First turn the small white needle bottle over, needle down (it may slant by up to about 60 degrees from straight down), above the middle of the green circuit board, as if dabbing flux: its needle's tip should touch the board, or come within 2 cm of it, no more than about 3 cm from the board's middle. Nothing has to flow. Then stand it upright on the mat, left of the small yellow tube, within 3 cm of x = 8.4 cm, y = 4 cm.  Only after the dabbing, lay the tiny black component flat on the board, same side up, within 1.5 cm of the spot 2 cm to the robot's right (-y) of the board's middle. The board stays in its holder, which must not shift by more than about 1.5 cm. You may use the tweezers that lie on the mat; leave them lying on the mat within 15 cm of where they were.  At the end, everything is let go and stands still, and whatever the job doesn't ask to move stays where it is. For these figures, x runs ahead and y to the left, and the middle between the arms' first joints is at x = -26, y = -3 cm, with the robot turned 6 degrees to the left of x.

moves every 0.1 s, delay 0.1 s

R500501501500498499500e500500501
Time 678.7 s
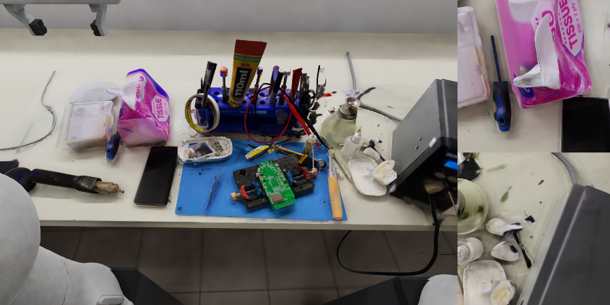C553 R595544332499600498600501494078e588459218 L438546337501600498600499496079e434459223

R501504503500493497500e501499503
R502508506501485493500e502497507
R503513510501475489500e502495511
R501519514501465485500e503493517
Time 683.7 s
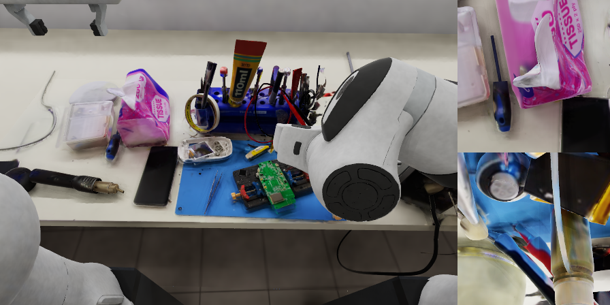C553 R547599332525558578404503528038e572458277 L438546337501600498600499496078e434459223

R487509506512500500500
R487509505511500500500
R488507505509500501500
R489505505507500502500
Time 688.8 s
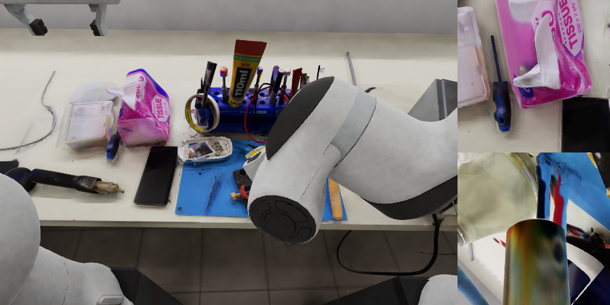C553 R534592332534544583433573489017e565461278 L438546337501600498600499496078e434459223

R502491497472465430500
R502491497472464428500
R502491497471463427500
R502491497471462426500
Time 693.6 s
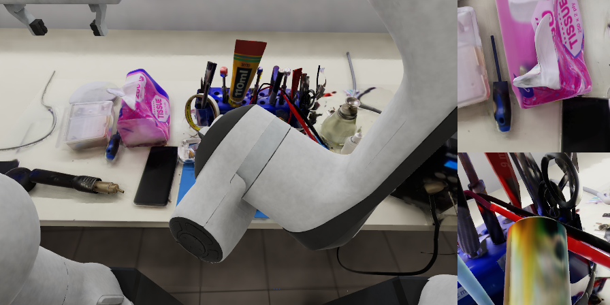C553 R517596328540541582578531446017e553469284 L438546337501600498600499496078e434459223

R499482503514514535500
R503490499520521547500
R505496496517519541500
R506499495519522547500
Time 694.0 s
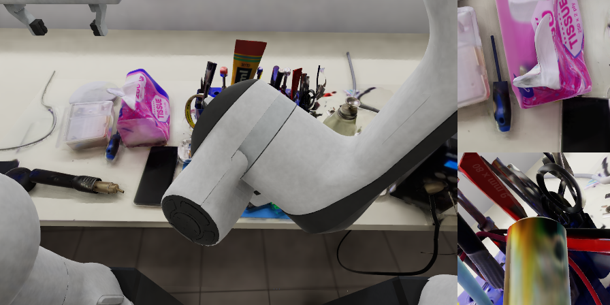C553 R514590331538542582556561443017e556466281 L438546337501600498600499496078e434459223

R506500496521525552500
R505499496518520543500
R505498497520523547500
R505498497522525551500
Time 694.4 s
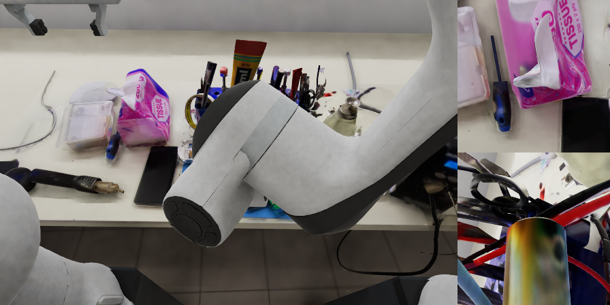C553 R515591330538543582510586451017e556466281 L438546337501600498600499496078e434459223

R505498497518520542500
R505498497520523547500
R505498497522525552500
R505498497518521543500
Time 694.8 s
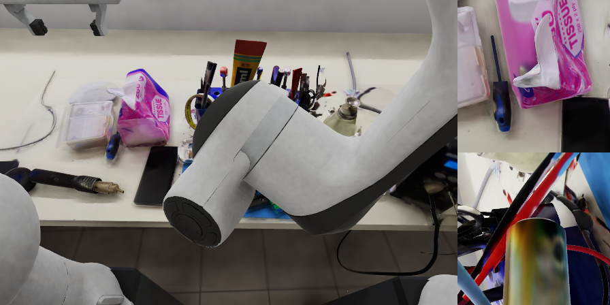C553 R515591330538543582460588472017e556466281 L438546337501600498600499496078e434459223

R505498497520523547500
R505498497522525552500
R505498497518520542500
R502501500513514531500
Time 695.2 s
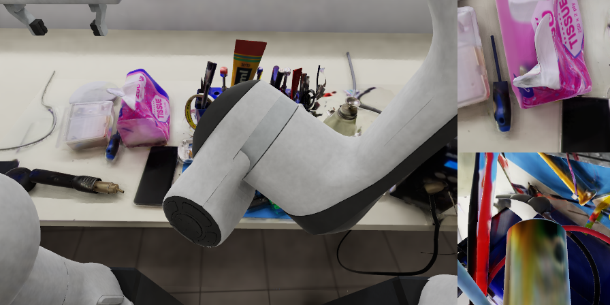C553 R514591330537543582419558507017e556466281 L438546337501600498600499496078e434459223

R499503503508509522500
R492507508507507523500
R486512513507507525500
R481515517508507526500
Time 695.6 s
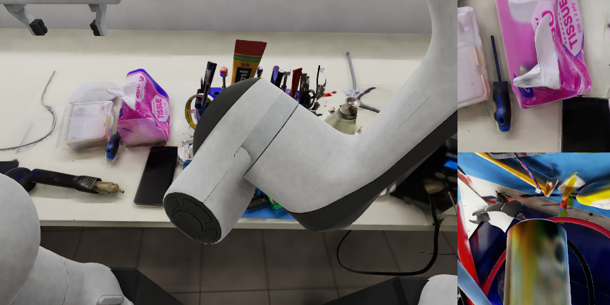C553 R514591331537544582411541518017e556466281 L438546337501600498600499496078e434459223

R479520519508508527500
R478524519508507527500
R478526518507507526500
R483529514505505520500
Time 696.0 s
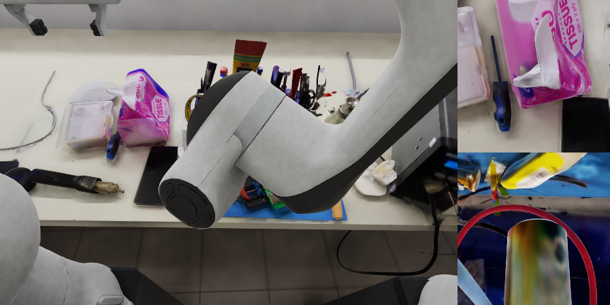C553 R509594336532546583405516528017e554468284 L438546337501600498600499496078e434459223

R487530510503503514500
R491529507502501510500
R493523504501500507500
R495520503501500505500
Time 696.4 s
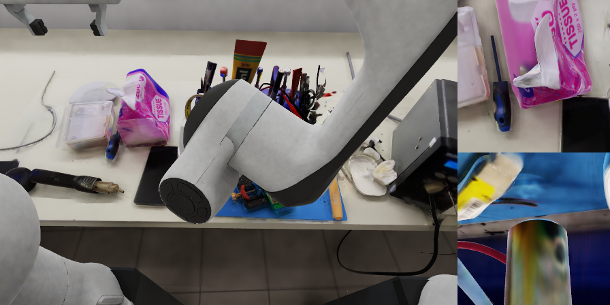C553 R506600339530547583405504532017e551473289 L438546337501600498600499496078e434459223

R495517502501499504500
R495516502502499503500
R496516502502499503500
R497515502502499503500
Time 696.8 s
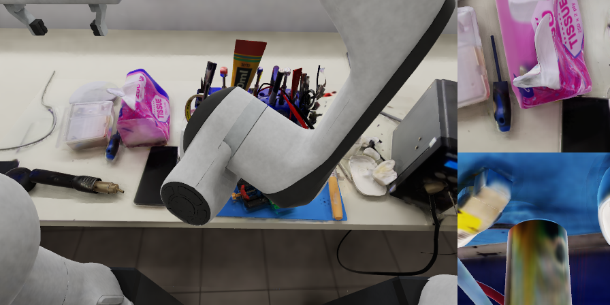C553 R505604340530548582406503533017e550475292 L438546337501600498600499496078e434459223

R497513502502499503500
R497512502502499503500
R497510501502499503500
R497508501502499503500
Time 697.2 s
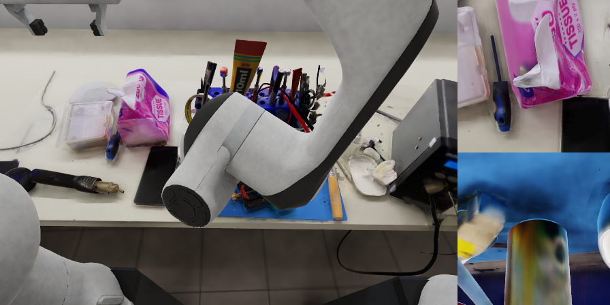C553 R505606340530548582406503533017e549477293 L438546337501600498600499496078e434459223

R498506501502499503500
R498505501503499503500
R498504501503499502500
R498504501503499502500
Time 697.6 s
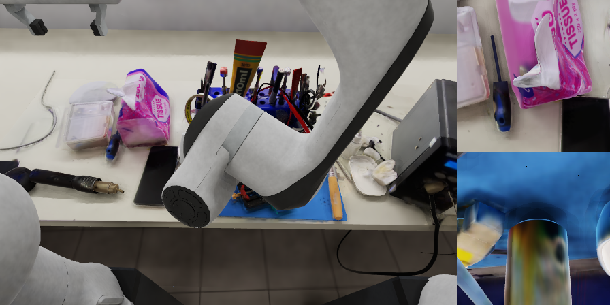C553 R505607340530548582406502533017e548478293 L438546337501600498600499496078e434459223

R499504501
R499503501
hold
hold
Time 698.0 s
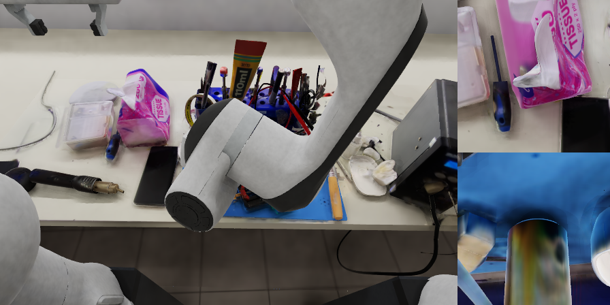C553 R505608340529547583405500532017e548479294 L438546337501600498600499496078e434459223

hold
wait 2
R500500500499500500515
R500500500499500500515
R500500500499500500511
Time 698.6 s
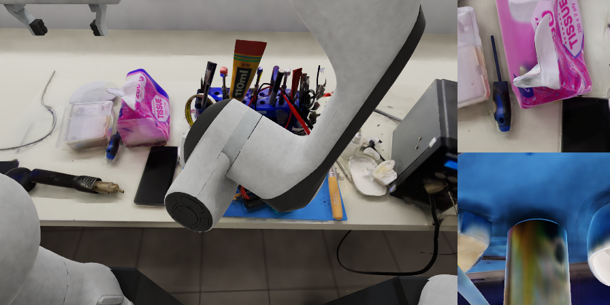C553 R505608340529547584405500532027e547479294 L438546337501600498600499496078e434459223

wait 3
R499497496497500501500
R498493493495500501500
R495486486491499503500
R494477480486500504500
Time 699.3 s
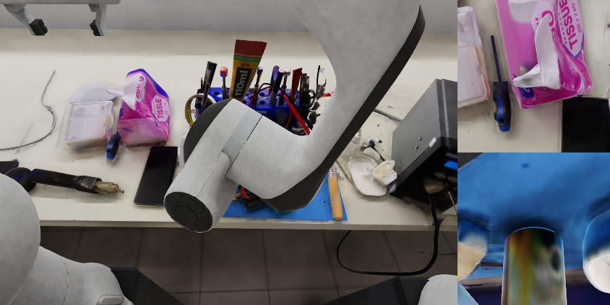C553 R504609340528549583405500532033e548478293 L438546337501600498600499496078e434459223

R491473478482499505500
R491472479479498505500
R491476483477497505500
R491480485476497505500
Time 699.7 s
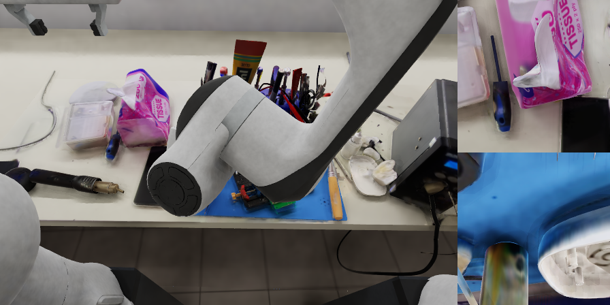C553 R498605334523564573405499531033e552474291 L438546337501600498600499496078e434459223

R490484487476496506500
R488487487476496506500
R486492490475496506500
R484495492475496506500
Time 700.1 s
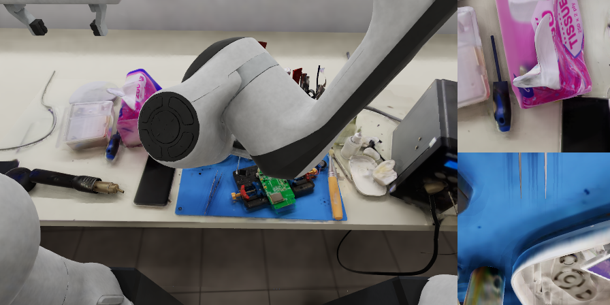C553 R494602331516581556404499529033e558470290 L438546337501600498600499496078e434459223

R482500497476496506500
R481504500477496505500
R484507501481497504500
R485510500483497504500
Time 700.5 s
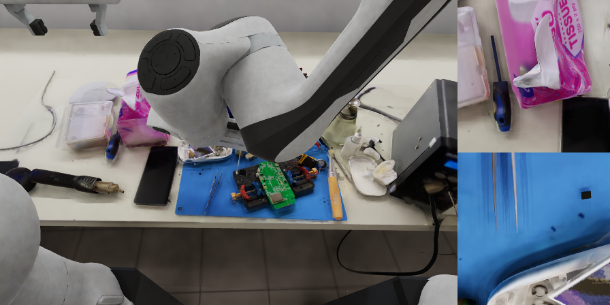C553 R489601331510592538404500527033e562470293 L438546337501600498600499496078e434459223

R486510499485497504500
R486509499486497504500
R487507499487498503500
R488505499489498503500
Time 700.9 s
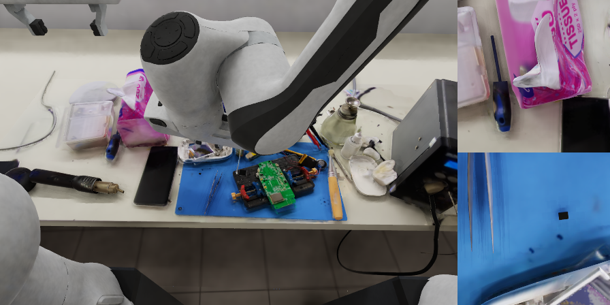C553 R486604332507597525403500526033e563474299 L438546337501600498600499496078e434459223

R488504499489498503500
R488504499489498504500
R491503498490498503500
R493502498493498503500
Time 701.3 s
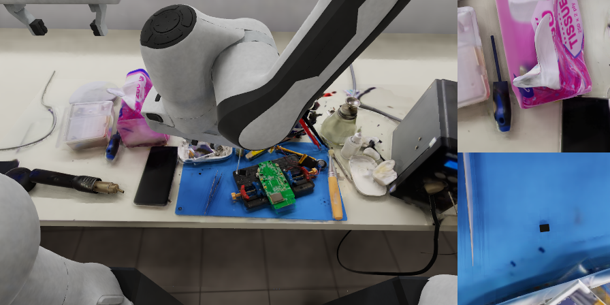C553 R483606332506598518403501525033e563476302 L438546337501600498600499496078e434459223

R495501498495498502500
R496499497496498502500
R497498496497498501500
R497497496497498501500
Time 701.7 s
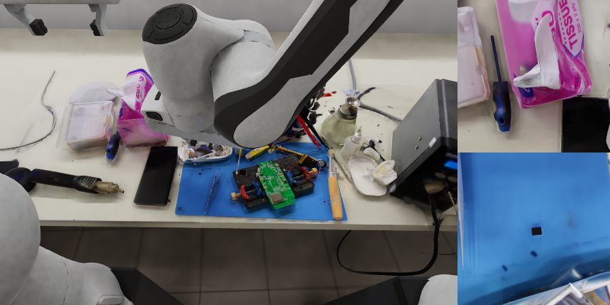C553 R482606332504599515403500525033e564478304 L438546337501600498600499496078e434459223

R498498497497499501500
hold
hold
hold
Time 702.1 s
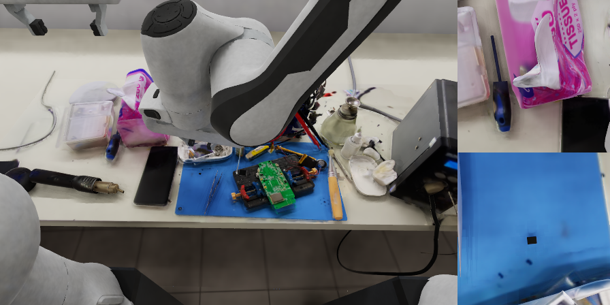C553 R482606332503599513403500524033e565478304 L438546337501600498600499496078e434459223

hold
hold
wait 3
R500501496497500501487
R499503493493499502487
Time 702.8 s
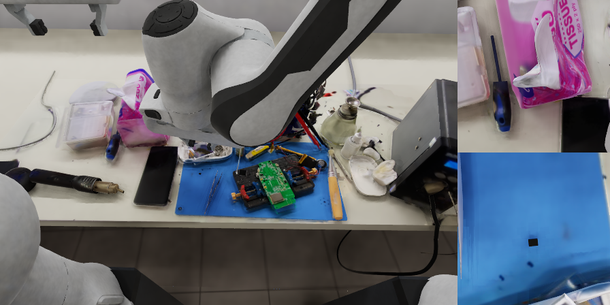C553 R482606332503599512403500524027e565478305 L438546337501600498600499496078e434459223

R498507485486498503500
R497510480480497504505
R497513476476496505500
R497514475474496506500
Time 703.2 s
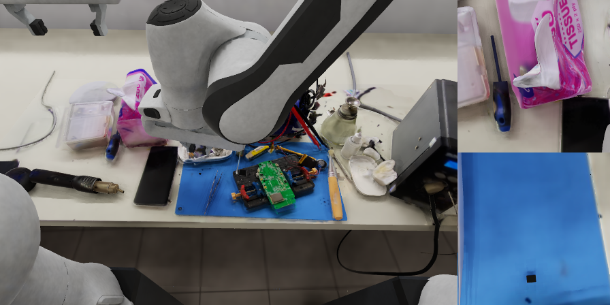C553 R481607327500600499402500522020e567480308 L438546337501600498600499496078e434459223

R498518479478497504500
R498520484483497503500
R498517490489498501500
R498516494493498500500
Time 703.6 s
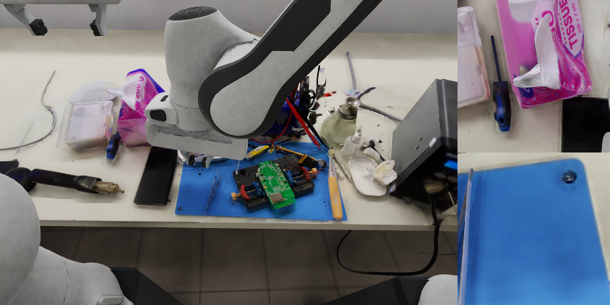C553 R480611322494598479402498520020e572487315 L438546337501600498600499496078e434459223

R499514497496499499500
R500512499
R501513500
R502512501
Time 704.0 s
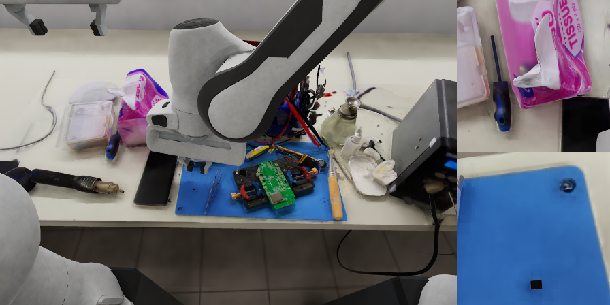C553 R479615321492596474402498520020e573492319 L438546337501600498600499496078e434459223

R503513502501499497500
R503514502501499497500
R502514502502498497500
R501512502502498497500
